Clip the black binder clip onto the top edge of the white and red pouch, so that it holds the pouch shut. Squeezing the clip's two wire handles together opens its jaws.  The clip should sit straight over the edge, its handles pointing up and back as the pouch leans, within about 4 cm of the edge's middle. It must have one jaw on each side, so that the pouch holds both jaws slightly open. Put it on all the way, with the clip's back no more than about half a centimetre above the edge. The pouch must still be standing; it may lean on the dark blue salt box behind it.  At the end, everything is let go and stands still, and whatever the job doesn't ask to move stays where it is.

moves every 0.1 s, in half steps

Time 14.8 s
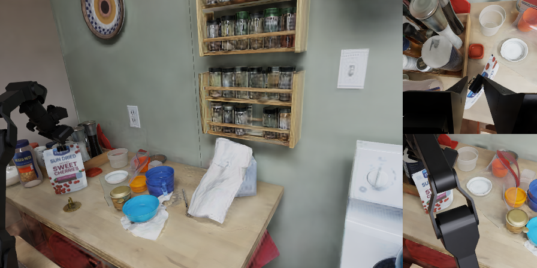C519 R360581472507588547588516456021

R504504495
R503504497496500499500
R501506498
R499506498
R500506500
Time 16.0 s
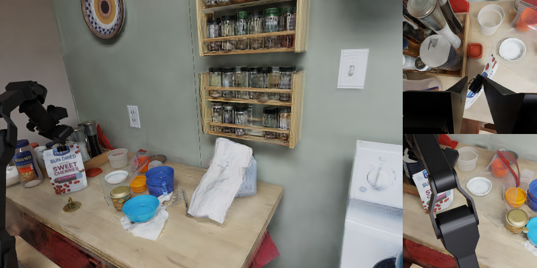C519 R360581472508588546588515455023

hold
R500502500500500500496
R498496501502500501487
hold
hold
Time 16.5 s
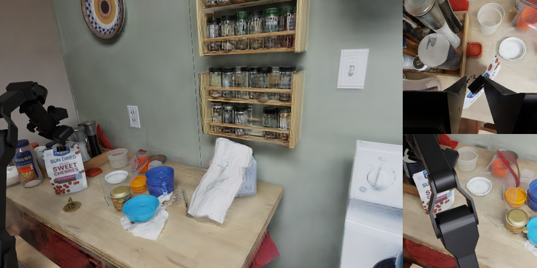C519 R360582472508589545588515455024

hold
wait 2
R500500500500500500505
R502500501500500500505
hold
hold
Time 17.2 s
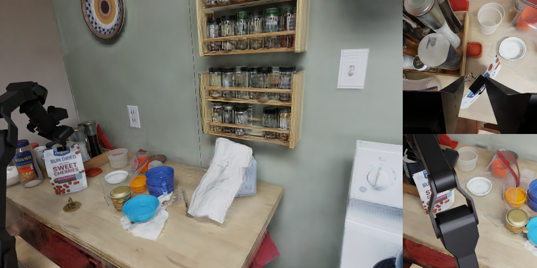C519 R360582472508589545588515455031

hold
hold
R500500500500500500505
R500500500500500500505
hold
hold
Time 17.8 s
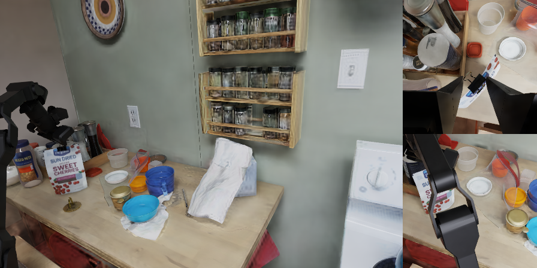C519 R360582472508589545588515455035

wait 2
R499502504
R498504508502500501500
R496506513504500501508
R492506519506500502508
R489510522507500504506
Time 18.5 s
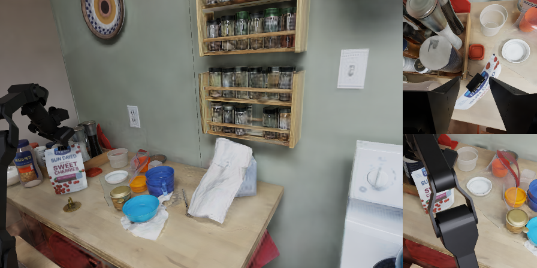C519 R359583475507588548588517456044

R489510524507500504500
R493506517
R494504515504500501500
R490508520505500504500
R492510521505500504507
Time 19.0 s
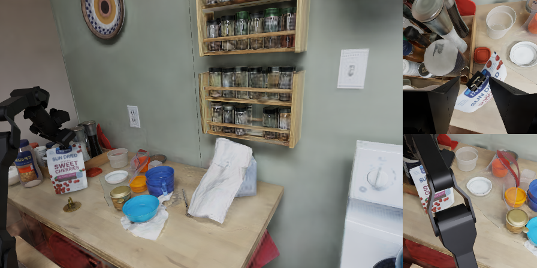C519 R357586479505586551588521457046

R492512519503500503507
R494510515504500501507
R495510515
R497508511504500501507
R497506510502500501505
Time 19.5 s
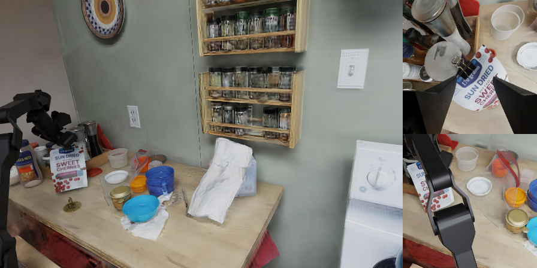C519 R356589483504584553588523458058

R498504508
R496502507501500502500
R496494499
R499482489
R499476483
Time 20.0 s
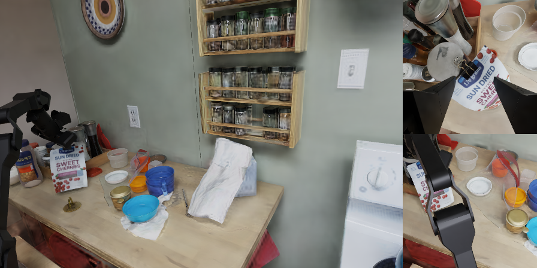C519 R355587483503584554587524458059

R499474483
R499474483
R500474485
R500474485
R499474483
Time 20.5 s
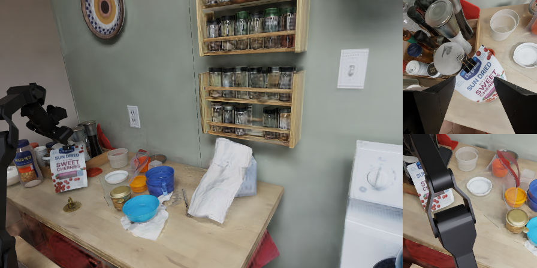C519 R355581479503584554588524458059

R498476485
R500486492
R499496498
hold
hold
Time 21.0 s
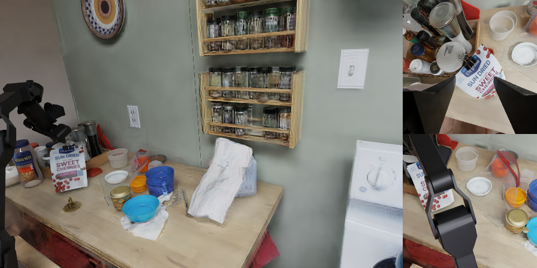C519 R355579477503584554588524458059

hold
hold
hold
hold
hold
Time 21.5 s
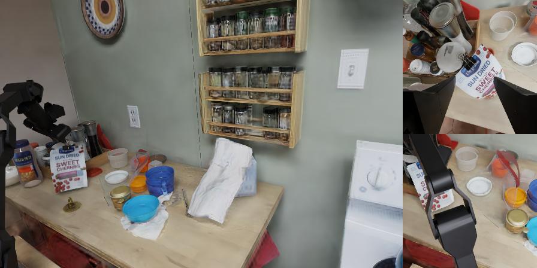C519 R355579477503584554587524458059

hold
hold
hold
hold
hold
